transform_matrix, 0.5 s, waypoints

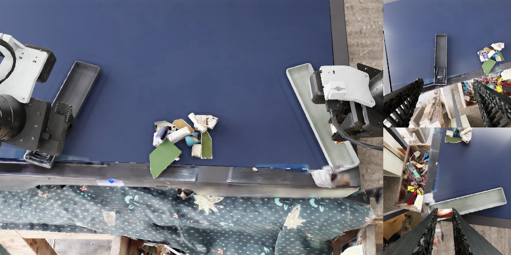R 421 -156 172, -3 50 -86, 100 4 -1, 28. L 413 273 234, 51 -19 -84, -33 -94 1, 94. Camera -15 21 940, 50 5 -87, 1 -100 -5
right matrix: -0.030 0.999 -0.029 0.421 0.864 0.040 0.503 -0.156 0.503 -0.010 -0.864 0.172; gripper: 0.028
left matrix: 0.791 -0.332 0.514 0.413 -0.274 -0.943 -0.188 0.273 0.547 0.008 -0.837 0.234; gripper: 0.094

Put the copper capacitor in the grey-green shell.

right matrix: -0.025 0.999 -0.031 0.421 0.866 0.038 0.498 -0.159 0.499 -0.014 -0.867 0.153; gripper: 0.024
left matrix: 0.791 -0.332 0.514 0.413 -0.274 -0.943 -0.188 0.273 0.548 0.008 -0.837 0.234
